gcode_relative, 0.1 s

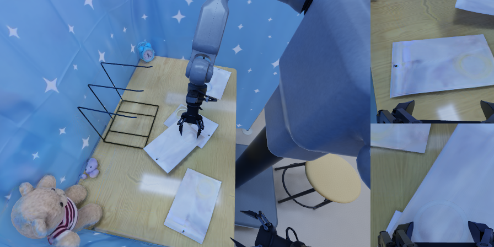R 327 -27 48, 3 44 -90, 100 -7 -1, 75. L 117 300 103, 65 -26 -71, -37 -93 0, 89. Camera 289 319 764, 8 -49 -87, -99 -16 0

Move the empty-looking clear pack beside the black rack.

T1 G91 G1 X12.3 Y15.0 Z-5.9 A0.1 B-0.2 C0.6 S68.4
